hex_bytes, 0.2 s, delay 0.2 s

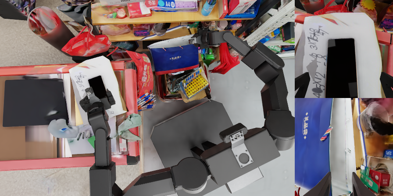R 268 1248 440, -50 84 22, -16 -34 93, 29. L -233 1029 102, -19 72 67, 95 -4 31, 99. Camera 1654, 0 100 8, 100 0 0

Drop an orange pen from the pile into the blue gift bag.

80A7DE7F280D81C7F3B44800800800800800800007
